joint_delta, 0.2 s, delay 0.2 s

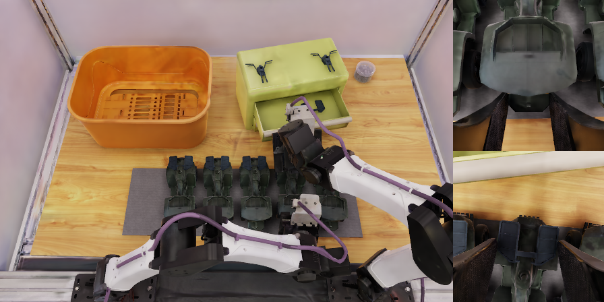R joints 37 82 50 -17 22 24, 314 -139 101, 71 5 -71, 8 -100 2, 64. L joints -87 131 95 -44 -62 -78, 154 -134 42, 88 -3 -47, -4 -100 -2, 42. Camera -183 21 969, 51 2 -86, 1 -100 -1

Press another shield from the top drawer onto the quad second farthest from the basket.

R499512479535498500486 L500499497507500502487
